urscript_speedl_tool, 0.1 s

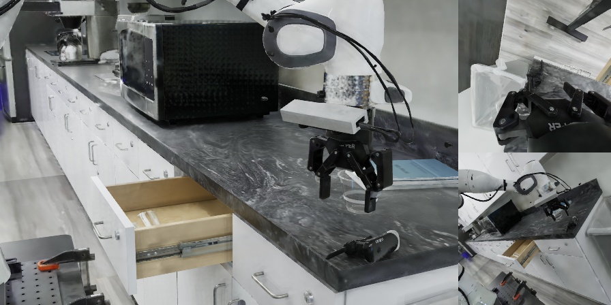R 192 314 882, 1 100 0, -67 0 74, 85. Camera 399, 0 25 97, 100 0 0

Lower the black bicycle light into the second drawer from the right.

speedl(in_tool([0.003, -0.028, 0.002, -0.01, -0.03, -0.10]), a=5)
rq_move(4)
